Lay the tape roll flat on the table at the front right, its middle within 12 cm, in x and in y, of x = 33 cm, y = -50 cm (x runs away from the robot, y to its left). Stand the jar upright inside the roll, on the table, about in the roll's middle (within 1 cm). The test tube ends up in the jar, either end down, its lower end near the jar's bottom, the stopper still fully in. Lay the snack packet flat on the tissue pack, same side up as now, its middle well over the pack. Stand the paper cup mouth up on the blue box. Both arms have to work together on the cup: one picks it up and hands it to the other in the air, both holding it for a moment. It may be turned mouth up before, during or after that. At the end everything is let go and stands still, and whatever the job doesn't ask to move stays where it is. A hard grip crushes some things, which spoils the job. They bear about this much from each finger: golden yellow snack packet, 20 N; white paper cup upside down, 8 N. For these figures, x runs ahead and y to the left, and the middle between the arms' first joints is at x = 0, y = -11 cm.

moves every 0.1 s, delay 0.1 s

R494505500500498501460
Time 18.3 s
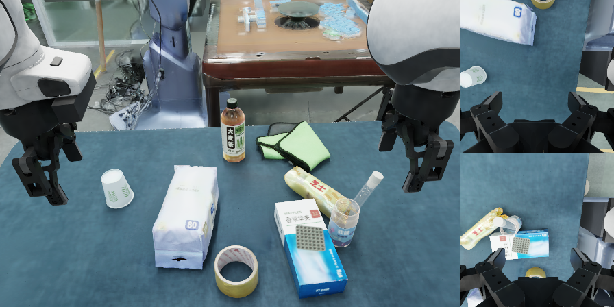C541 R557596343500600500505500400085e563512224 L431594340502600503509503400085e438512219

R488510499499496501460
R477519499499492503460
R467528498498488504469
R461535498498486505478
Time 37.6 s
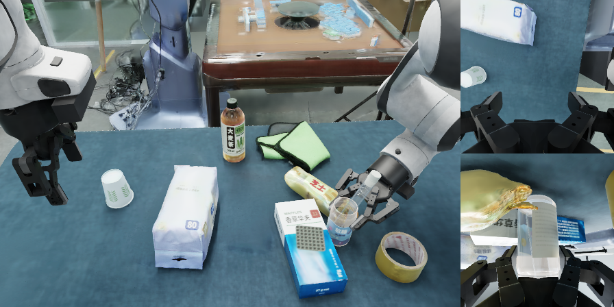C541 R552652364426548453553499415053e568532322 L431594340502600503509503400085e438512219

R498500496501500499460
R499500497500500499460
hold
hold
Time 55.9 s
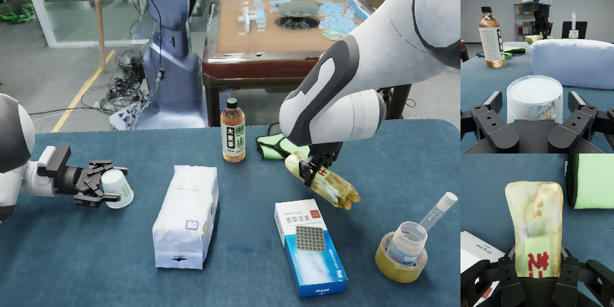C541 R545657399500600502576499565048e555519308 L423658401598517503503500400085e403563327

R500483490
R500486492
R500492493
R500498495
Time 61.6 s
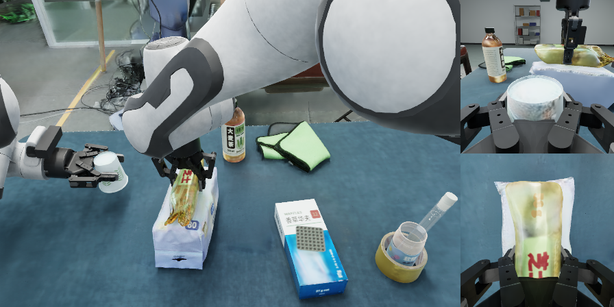C541 R467642381500600500600500491048e533520301 L423643400598517503503499400058e405552323

hold
hold
hold
hold
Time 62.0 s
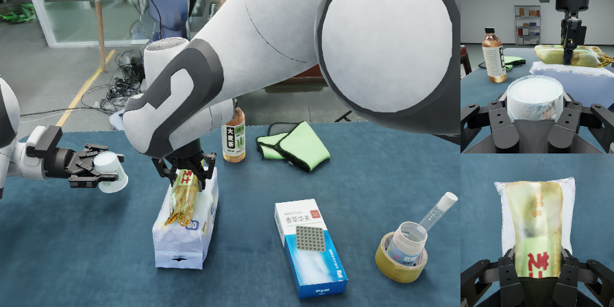C541 R467642381500600500600500491048e533520302 L423643400598517503503499400058e405552323

hold
R500499499500500499528
R500499499500500499528
R500499499500500500524
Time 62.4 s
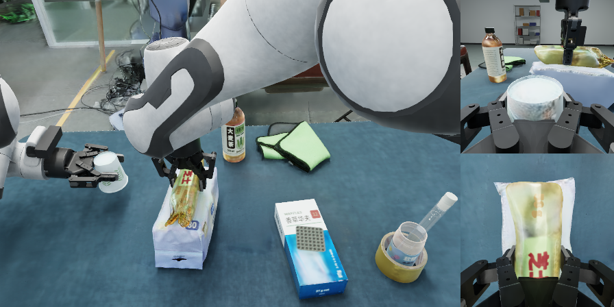C541 R467642381500600500600500491056e533520302 L423643400598517503503499400058e405552323

R500499499500501500515
R501500499500501500506
hold
hold
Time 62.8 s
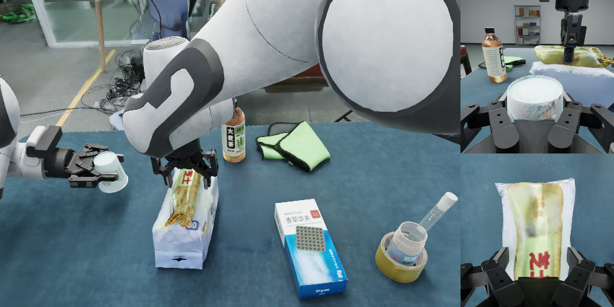C541 R467642381500600500600500491076e533520302 L423643400598517503503499400058e405552323

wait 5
R500489499 L502499498497499499500
R500478499 L504496495494497498500
R493466499 L506493491490496497500
R487456498 L508490488487494495500
R483457496498504499500 L509486487486493495500
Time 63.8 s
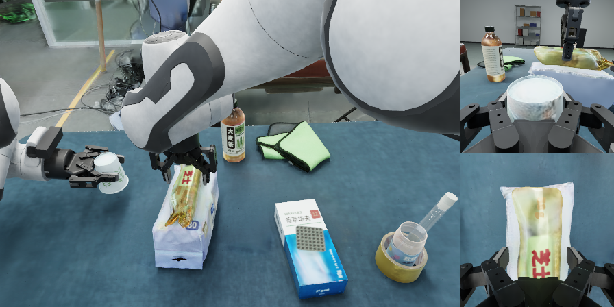C541 R466638382499600501600501491076e533519300 L424643399599516503504495400058e405552323

R481463495497508500500 L510482487485491494500
R481472495496515501500 L511479488485490494500
R482479495495520502500 L511478487484490494500
R481482496494524502509 L511478487484490494500
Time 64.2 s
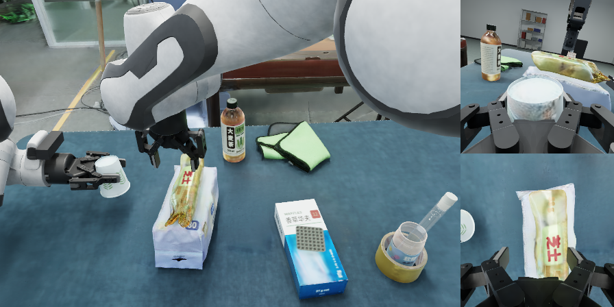C541 R461627382498600501598502481076e534518298 L426641396599512505507481402058e405549322

R481482496494525502509 L511479487484490494500
R478481497494526502506 L512479487485490494500
R476482498493526503500 L512480487485490494500
R474482499493527503500 L512480487484489494500
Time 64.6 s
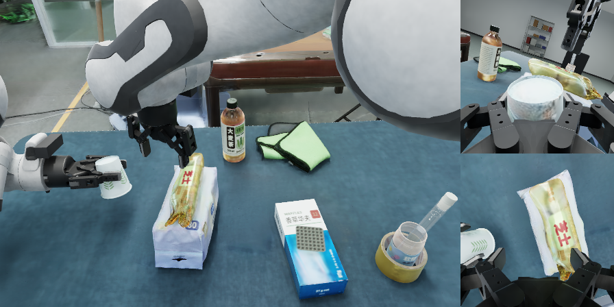C541 R456622381496600499590504456085e533518297 L428637392599508509511467406058e406544319

R474483500493527503500 L512480487484489495500
R472484501494527502500 L512481486484490495500
R471484501494526502500 L512481487484490495500
R469484501493526502500 L512482487484490495500
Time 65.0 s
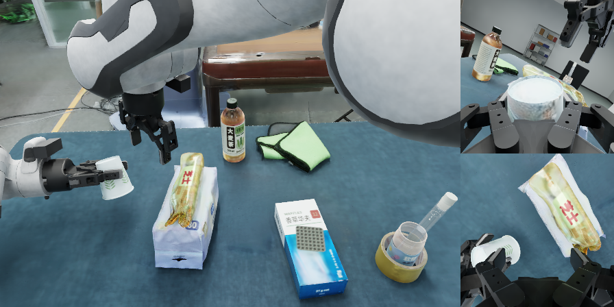C541 R449616381491600497574505433085e532518297 L431633389599504514514454412058e407540317

R468484501493526503500 L512483488484489496500
R470485502494525503500 L511485488485490496500
R473487502494522502500 L511487490486490497500
R477489502494518501500 L510489492488491498500
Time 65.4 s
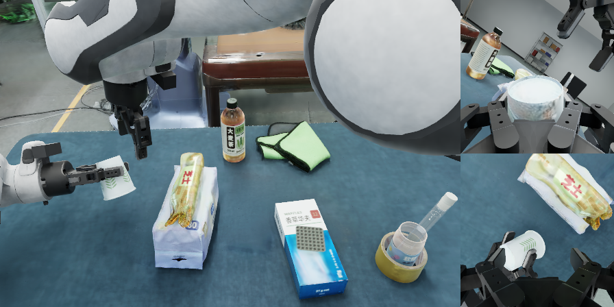C541 R441611381487599497554504416085e529520298 L433630385598500519516442420058e409535314

R484493501495512501500 L508491495491492499500
R486495501495510501500 L507492496492493500500
R488496500496509501500 L506493497492493500500
R488495500496508501500 L506494497493493500500
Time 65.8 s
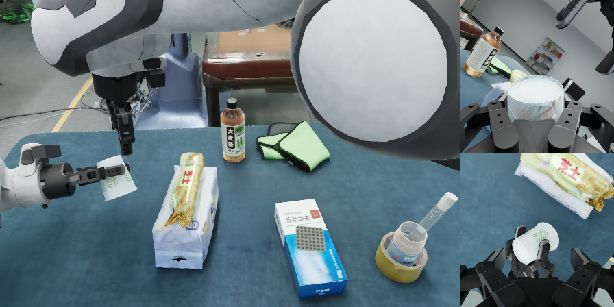C541 R437608381485599497541503409085e528521298 L434628383597499522517436425058e410532311

R488495499496508500500 L506494497493494499500
R487494499496508500500 L506494497493494499500
R487494499496508501500 L506495497493494499500
R489496499496506501500 L505495498494494500500
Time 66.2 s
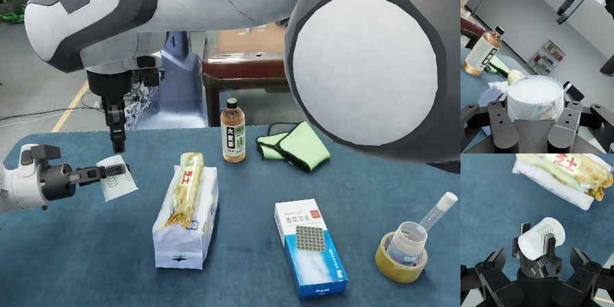C541 R434607381484599497533502406085e527521299 L435627382597499524517433428058e410530310

R492498499496503500500 L505496499473495495500
R495500499496501500500 L504497500452495491500
R496500499497501500500 L504497501437496487500
R496501499497500500500 L504497501430496485500
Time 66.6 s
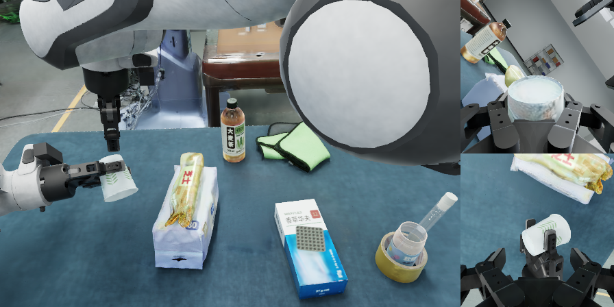C541 R433606381483599497529502404085e526522299 L436626382597499525512414450058e411530309

R496500498 L504498501427496484500
R496500499 L504498501425496484500
R497500500 L503498501425496484500
L503497501424496483500
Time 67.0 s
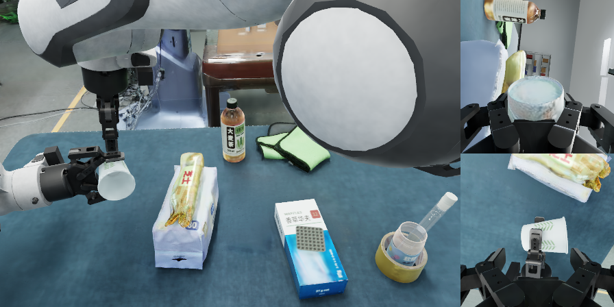C541 R432606381484599495528500404085e525522299 L436626382597499525494402520058e411529309

L503497501424496483500
L504497501424496483500
L504497500424496483500
L504497500424496483500
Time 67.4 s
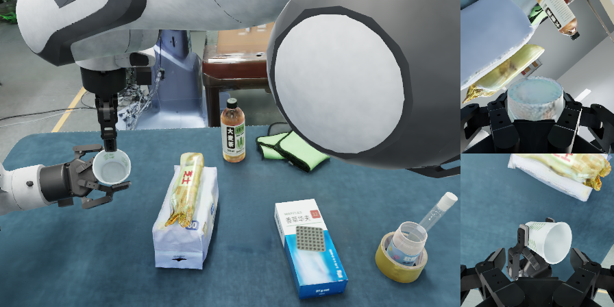C541 R432606381484598494528499404085e525523300 L436626382597500525479445581058e412529310

L504497500446496488500
L503496501468496493500
L503496501484496497500
L503496501491496498500
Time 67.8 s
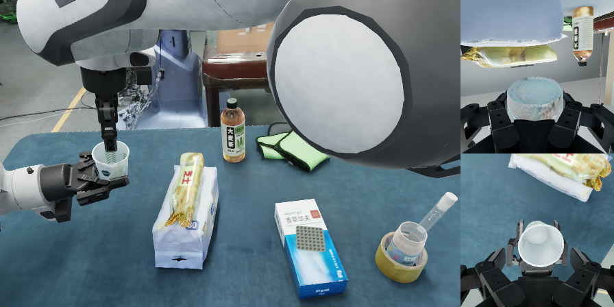C541 R432606381484598494529499404085e525523300 L436627382597500525475494597058e412529310

L503497501495496499500
L503497501496496499500
L503497500498496500500
L503498499499497501500
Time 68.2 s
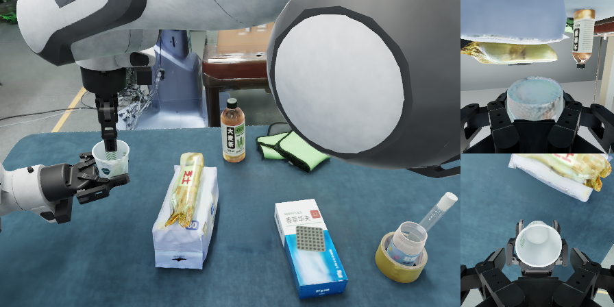C541 R432606381484598494529499404085e525523300 L436626382596499527473500596058e412529309

L502499499
hold
hold
hold
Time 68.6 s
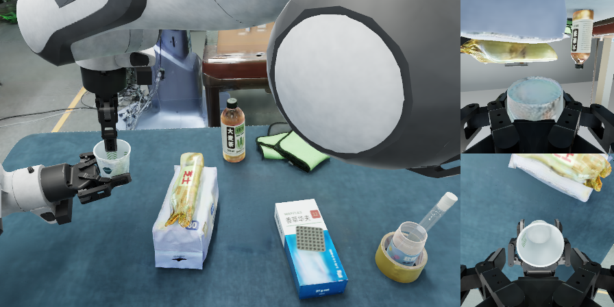C541 R432606381484598494529499404085e525523300 L437625382596500529471500596058e413527308

L499502501
L499502501
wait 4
R500509498
R500518496
R499517497
R497520498
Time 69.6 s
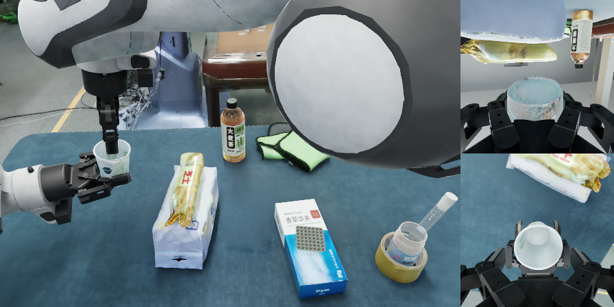C541 R433608380485599493529498404085e525523300 L437625382596500529471500596058e413527308

R494520501503500502500
R492521502503500502500
R491517502503500502500
R490516501
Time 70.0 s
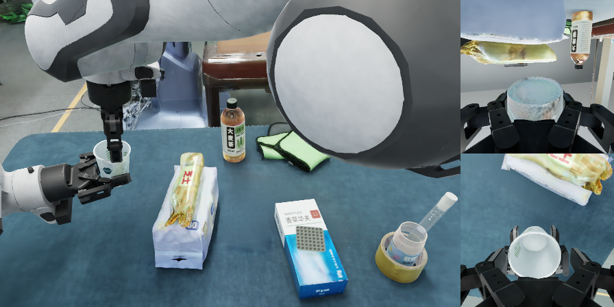C541 R433612380485599493529498404085e525523300 L436626382596501529471500596058e413527308

R490514502
R489514502
R489515503
R489515503
